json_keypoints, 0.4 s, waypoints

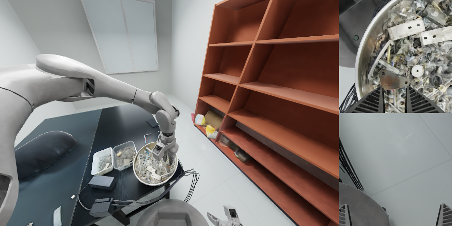R 203 -283 -177, 50 -2 -87, 0 -100 2, 119. L 366 33 124, 0 0 -100, 56 83 0, 29. Base. Camera 48 23 675, 84 1 -54, 1 -100 0
{"right": {"points": [143.0, -280.7, -73.0, 203.0, -213.4, -178.4, 202.6, -352.3, -175.8]}, "left": {"points": [365.9, 33.5, 243.8, 379.4, 53.4, 123.7, 352.0, 12.6, 123.9]}, "base": [0.0, 0.0, 0.000]}

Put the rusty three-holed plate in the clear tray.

{"right": {"points": [143.2, -280.7, -73.1, 203.1, -213.4, -178.5, 202.9, -352.3, -175.7]}, "left": {"points": [360.1, 37.2, 228.2, 380.6, 68.4, 108.2, 338.9, 6.5, 108.2]}}
